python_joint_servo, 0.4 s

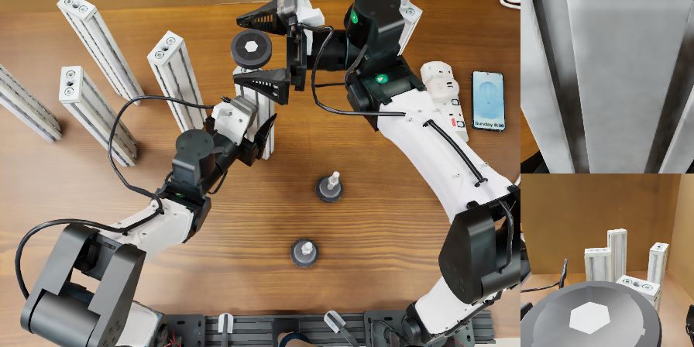R joints 20 104 84 18 -67 -1, 394 59 366, 5 100 -1, 100 -5 -2, 94. L joints -23 92 32 48 13 2, 390 40 178, 79 -58 -19, -59 -81 0, 60. Camera 28 32 911, 31 1 -95, -2 -100 -2
right.servo_j([0.346, 1.814, 1.462, 0.306, -1.174, -0.009])
right.gripper.move(0.094)
left.servo_j([-0.405, 1.609, 0.558, 0.842, 0.224, 0.043])
left.gripper.move(0.060)

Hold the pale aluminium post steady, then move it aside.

right.servo_j([0.317, 1.960, 1.688, 0.178, -1.511, -0.064])
left.gripper.move(0.044)
